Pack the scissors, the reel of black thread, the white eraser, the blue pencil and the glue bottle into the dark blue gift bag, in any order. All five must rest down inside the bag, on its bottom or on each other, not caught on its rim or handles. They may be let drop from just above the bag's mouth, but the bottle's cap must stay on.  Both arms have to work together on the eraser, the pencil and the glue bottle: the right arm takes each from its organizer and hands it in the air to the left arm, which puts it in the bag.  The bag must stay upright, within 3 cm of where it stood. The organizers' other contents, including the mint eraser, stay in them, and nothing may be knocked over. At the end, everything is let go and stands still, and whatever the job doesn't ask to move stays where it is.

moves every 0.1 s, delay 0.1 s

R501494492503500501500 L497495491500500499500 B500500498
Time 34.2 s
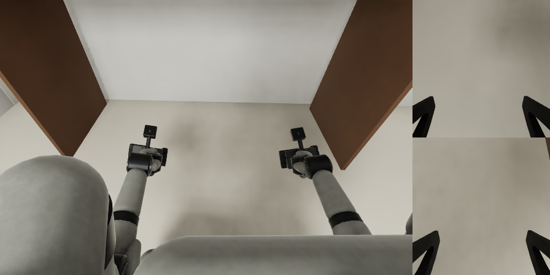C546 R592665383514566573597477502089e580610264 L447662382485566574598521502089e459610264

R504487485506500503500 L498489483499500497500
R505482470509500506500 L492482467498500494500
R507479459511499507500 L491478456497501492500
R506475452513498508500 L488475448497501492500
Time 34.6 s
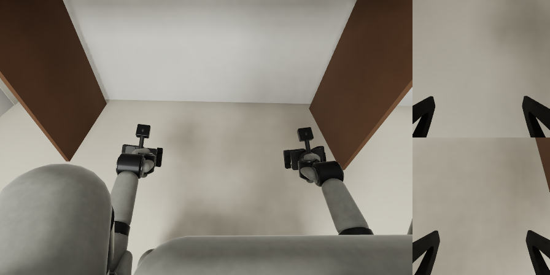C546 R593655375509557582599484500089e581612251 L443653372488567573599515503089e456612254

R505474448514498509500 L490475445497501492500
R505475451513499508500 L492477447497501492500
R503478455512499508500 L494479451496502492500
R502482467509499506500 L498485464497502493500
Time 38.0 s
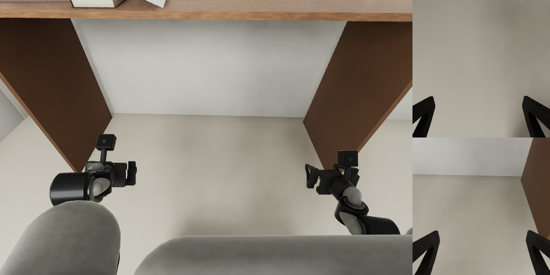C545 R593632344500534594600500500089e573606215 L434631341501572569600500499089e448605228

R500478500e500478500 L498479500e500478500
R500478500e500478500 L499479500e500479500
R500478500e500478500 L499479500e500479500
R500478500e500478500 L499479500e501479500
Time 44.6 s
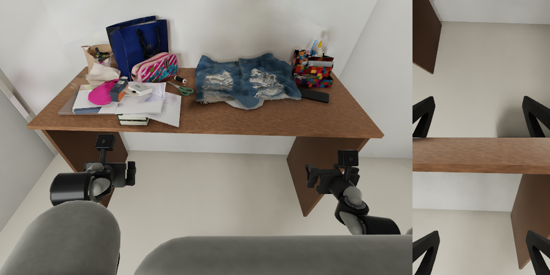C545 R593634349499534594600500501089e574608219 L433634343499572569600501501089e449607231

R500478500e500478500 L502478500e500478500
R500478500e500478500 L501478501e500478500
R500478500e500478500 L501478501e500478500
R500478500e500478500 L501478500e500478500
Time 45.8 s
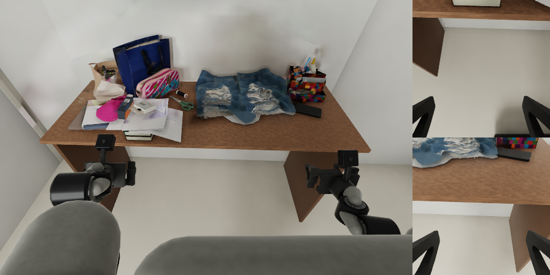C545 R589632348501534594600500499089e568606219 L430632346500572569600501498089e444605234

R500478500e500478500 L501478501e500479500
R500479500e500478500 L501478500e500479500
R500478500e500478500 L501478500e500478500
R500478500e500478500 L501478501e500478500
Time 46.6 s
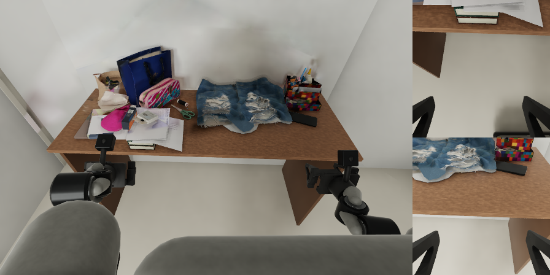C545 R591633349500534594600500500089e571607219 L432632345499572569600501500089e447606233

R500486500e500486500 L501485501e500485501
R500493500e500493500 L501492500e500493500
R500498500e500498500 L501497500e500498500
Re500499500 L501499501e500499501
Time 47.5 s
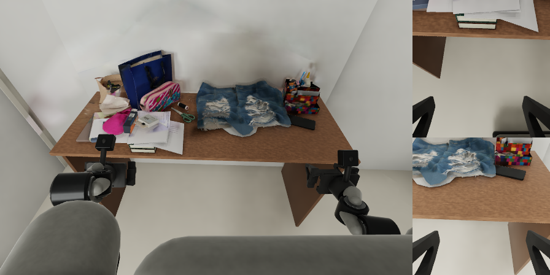C546 R599633350500534594600500500089e580607220 L440633345500572569600501500089e455606233

B505499500
B510498500
B514497499
B518496499
B519495499
B519495499
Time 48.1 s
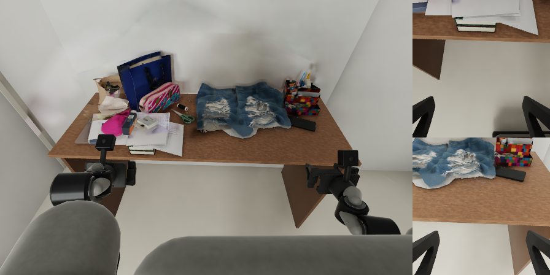C545 R594632351499534594600500501089e575606221 L435632346499572569600501500089e451605234

B519495498
B519495498
B519495499
B519495499
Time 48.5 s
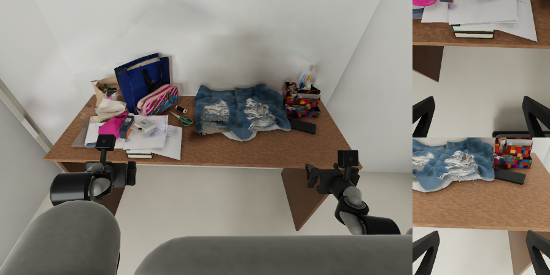C546 R593634350498534594600500502089e575608220 L434634343499572569600501501089e451607231

B519495499
B519495498
B518495498
B518495499
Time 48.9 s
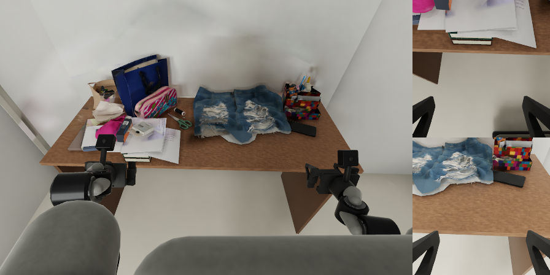C546 R591635347499534594600500501089e572608217 L433634342500572569600501500089e448608230

B518495499
B519495499
B519495498
B519495498
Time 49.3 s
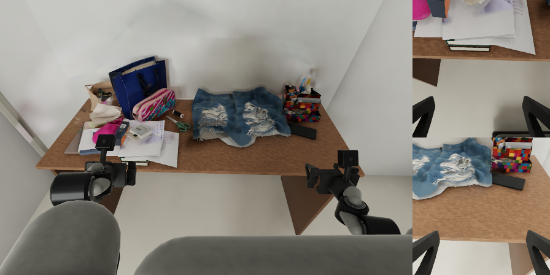C545 R591633349500534594600500500089e571607220 L432633345500572569600501499089e446606233

B519495499
B519495499
B519495499
B519495498
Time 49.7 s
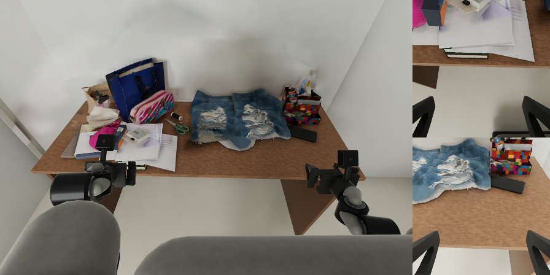C545 R592631351499534594600500501089e573605221 L433631345499572569600501500089e449604233

B519495498
B519495499
B519495499
B519495499
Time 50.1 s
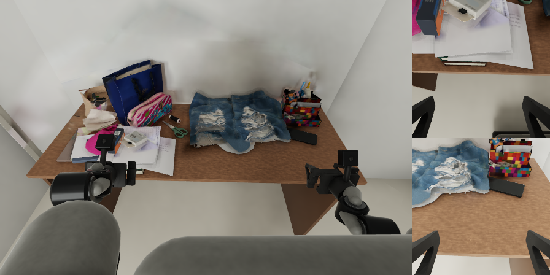C545 R591632350500534594600500500089e572606220 L432632346500572569600501500089e447605234

B519495499
B519495498
B519495498
B518495498
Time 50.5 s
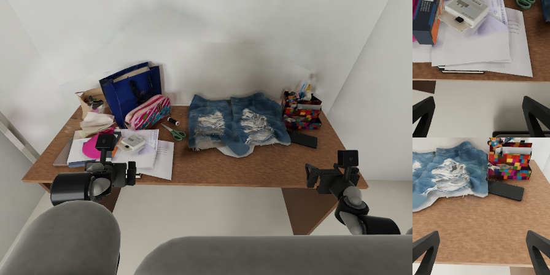C546 R591633352498534594600500502089e574607222 L432633345499572569600501501089e449606233

B518495499
B518495499
B519495499
B519495499
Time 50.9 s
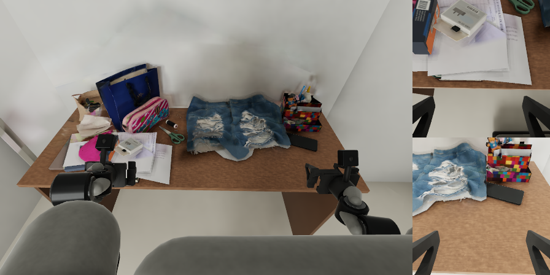C546 R593633351499534594600500501089e574606221 L434632346499572569600501500089e450606234

B519495498
B519495498
B519495499
B519495499
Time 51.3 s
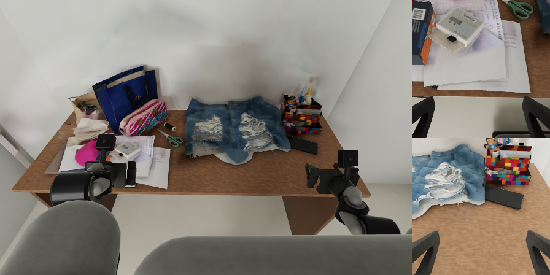C545 R594633353498534594600500502089e577607223 L435632346498572569600501502089e453606234

B519495499
B519495498
B519495498
B519495498
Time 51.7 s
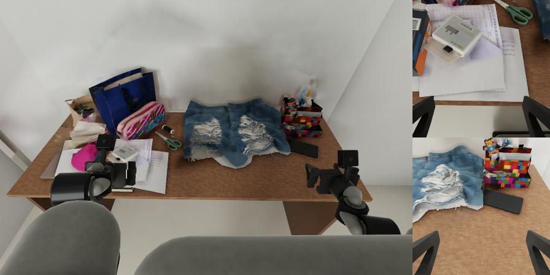C545 R591632352499534594600500501089e572606222 L432632347499572569600501500089e448605234

B519495499
B519495499
B519495499
B519495498
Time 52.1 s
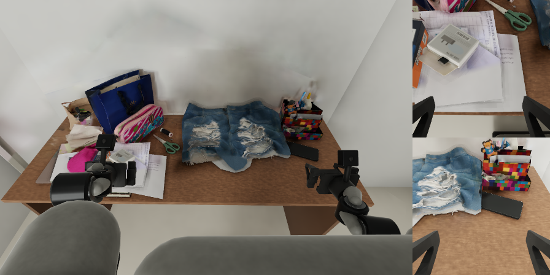C545 R593634352498534594600500502089e576608222 L435633345498572569600501502089e452607233

B519495498
B519495499
B518495499
B518495499
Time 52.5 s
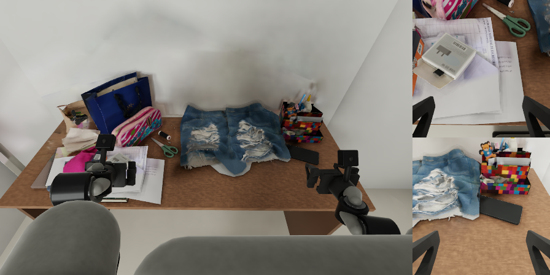C545 R590634350499534594600500502089e572608220 L431634344499572569600501501089e447607232

B518495499
B519495498
B519495498
B519495498
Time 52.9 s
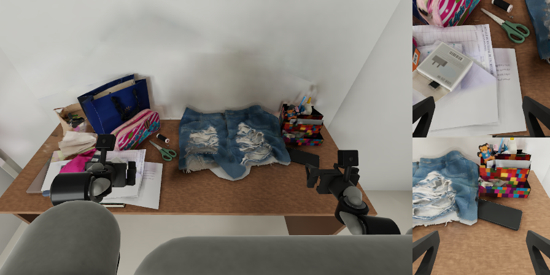C545 R596631353499534594600500501089e577605223 L437631347499572569600501500089e453604235

B519495499
B519495499
B519495499
B519495499
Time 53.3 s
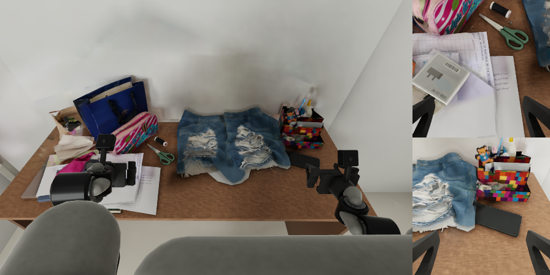C545 R595634351499534594600500501089e577608221 L436633345499572569600501501089e452607233

B519495498
B519495498
B519495498
B519495499
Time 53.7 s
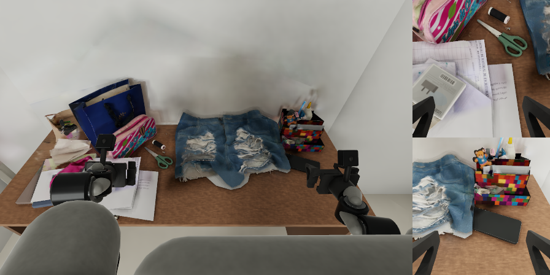C546 R593635349499534594600500501089e575609220 L434635344499572569600501500089e450608232

B519495499
B519495499
B519495499
B519495498
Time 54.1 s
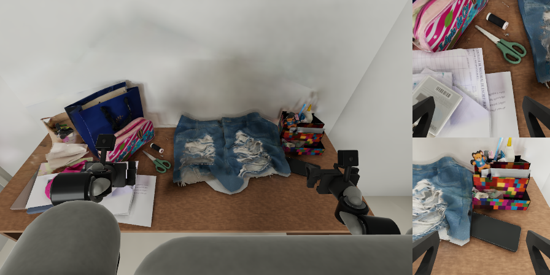C545 R591632353500534594600500500089e572606223 L432632348500572569600501500089e448605236

B519495498
B519495499
B519495499
B519495499
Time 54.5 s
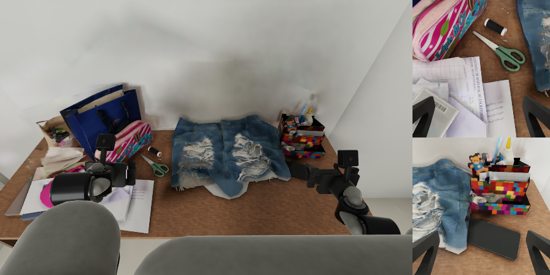C545 R592634355497534594600500503089e575608224 L433634346498572569600501502089e451607234

B518495498
B518495498
B518495499
B519495499
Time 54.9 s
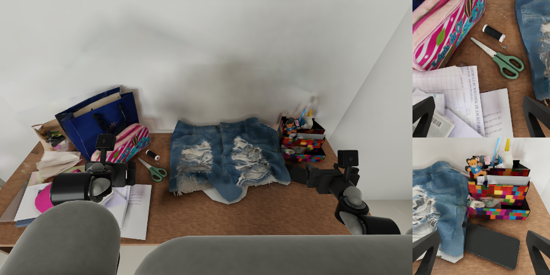C545 R589632355499534594600500501089e570606225 L430631350500572569600501500089e446605238

B519495499
B519495498
B519495498
B519495499
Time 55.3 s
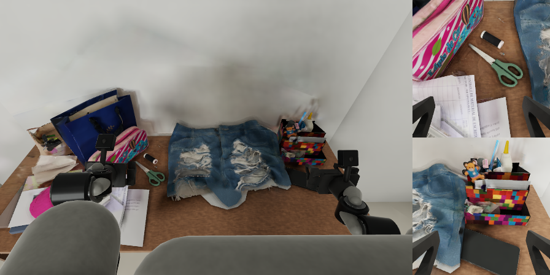C545 R592633351499534594600500501089e574607221 L434632346499572569600501500089e449606233

B519495499
B519495499
B519495499
B519495498
